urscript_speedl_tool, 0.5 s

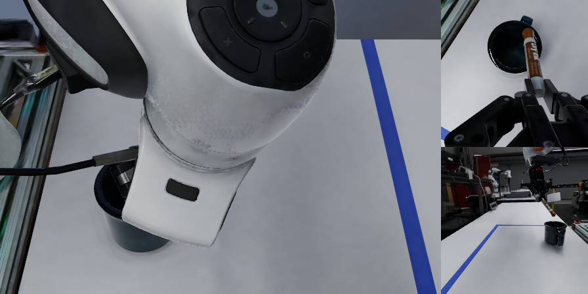R -46 456 341, -20 90 40, 87 -3 49, 18. Camera 662, 0 77 63, 100 0 0

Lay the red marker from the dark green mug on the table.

speedl(in_tool([-0.055, 0.076, 0.055, -0.22, 0.57, 0.24]), a=5)
rq_move(255)
